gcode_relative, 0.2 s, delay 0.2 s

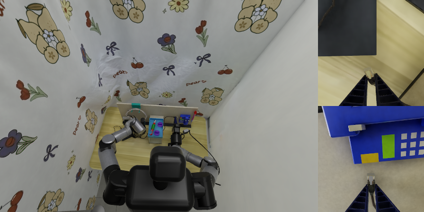R 557 -133 178, 100 -7 0, 1 7 -100, 13. L 441 178 30, 12 6 -99, 48 -88 1, 15. Camera -82 22 1413, 52 -1 -85, 2 -100 2

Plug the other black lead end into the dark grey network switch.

T1 G91 G1 X0.2 Y0.7 Z0.7 A-0.3 B-0.1 C0.1 S0.0
T2 G91 G1 X0.0 Y0.0 Z0.0 A0.0 B0.0 C0.0 S0.0
